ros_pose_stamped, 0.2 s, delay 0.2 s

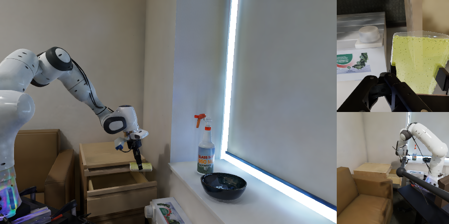R 644 -129 55, 20 -15 -97, 76 65 5, 60. Camera -379 -817 498, 89 45 -11, 46 -89 3
pose: {position: {x: 0.6445, y: -0.1291, z: 0.0554}, orientation: {x: 0.420, y: 0.899, z: -0.028, w: 0.122}}
gripper: {position: 0.0597}

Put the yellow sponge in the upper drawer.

pose: {position: {x: 0.6470, y: -0.0638, z: 0.0320}, orientation: {x: 0.377, y: 0.916, z: -0.023, w: 0.132}}
gripper: {position: 0.0199}
